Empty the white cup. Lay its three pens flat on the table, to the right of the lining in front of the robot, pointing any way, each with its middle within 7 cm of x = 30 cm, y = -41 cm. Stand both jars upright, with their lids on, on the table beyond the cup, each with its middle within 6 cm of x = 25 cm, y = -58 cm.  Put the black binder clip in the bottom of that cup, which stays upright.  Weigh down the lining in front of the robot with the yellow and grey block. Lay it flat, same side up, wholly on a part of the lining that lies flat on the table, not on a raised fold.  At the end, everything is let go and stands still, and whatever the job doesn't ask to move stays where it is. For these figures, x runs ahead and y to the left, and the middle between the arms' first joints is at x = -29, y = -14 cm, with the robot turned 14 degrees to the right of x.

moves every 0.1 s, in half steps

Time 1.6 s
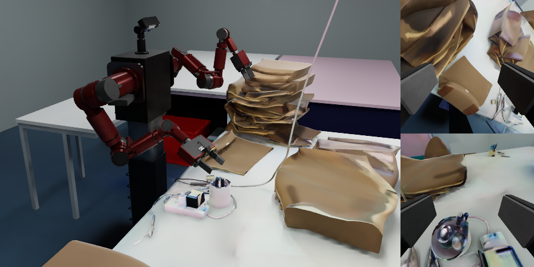C520 R517666609574545450441506419078e408673651 L570614793551583480518466407078e521617788

R510486505e515496499
hold
hold
hold
hold
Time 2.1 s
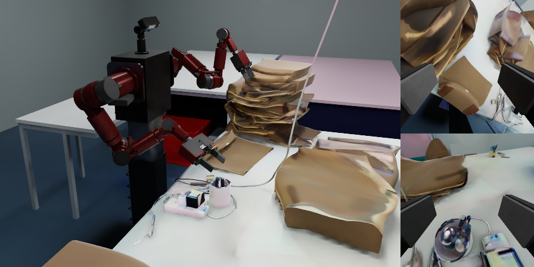C520 R518665609574544450441507419078e410673651 L570614793551583480518466407078e521617788

R500512500500502500460
R500524500500502500460
R501530502501500502473
R501530502501500502492
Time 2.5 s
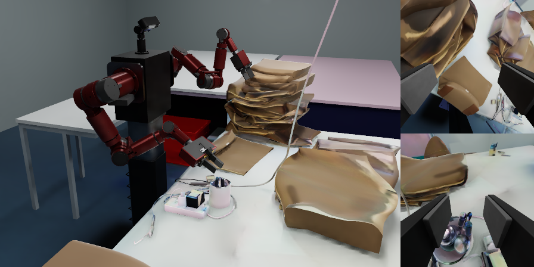C520 R518669610574544449441507420039e408673652 L570614793551583480518466407078e521617788

R500528500
R498530501
R498530501
R498530501
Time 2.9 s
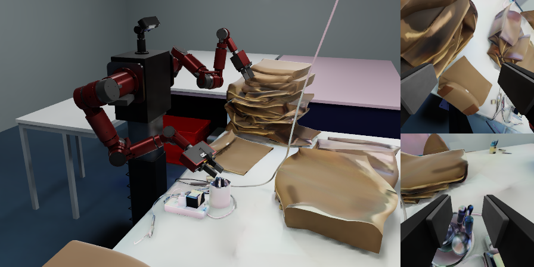C520 R518675610574545449441507420037e405674652 L570614793551583480518466407078e521617788

R498528501
R498528501
R498530501
R498530501
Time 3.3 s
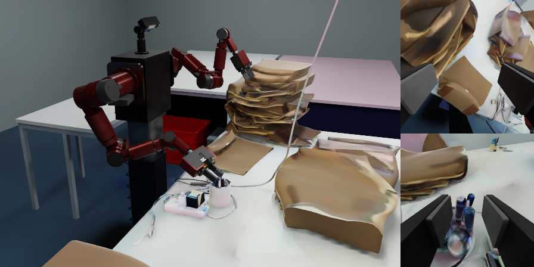C520 R518681611574545449441507420037e403674652 L570614793551583480518466407078e521617788

R500524500
R500516500
R498508501500500500464
R497504499502500499464
